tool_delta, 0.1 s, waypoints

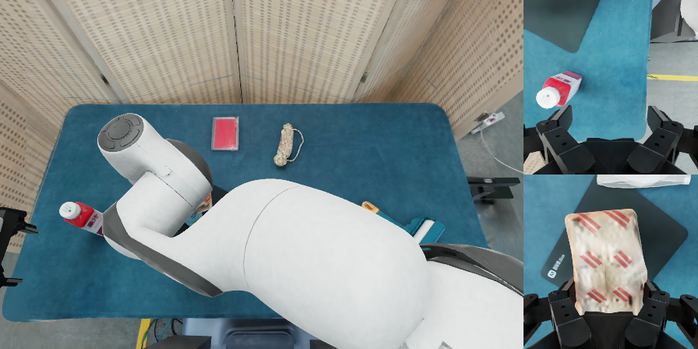R -204 679 221, -1 100 1, 10 1 -99, 67. L -454 562 73, 0 100 0, -2 0 -100, 85. Camera 860, 0 92 40, 100 0 0

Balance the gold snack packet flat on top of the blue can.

R499503508500501500460 L500500500500501500501
